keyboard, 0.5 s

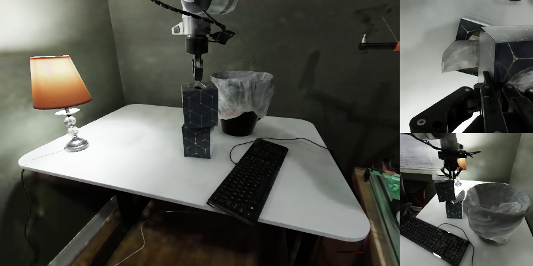R -7 160 715, 2 100 2, 7 2 -100, 8. Camera 431, 0 44 90, 100 1 0

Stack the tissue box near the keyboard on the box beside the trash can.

> d5 f10 w31 x7
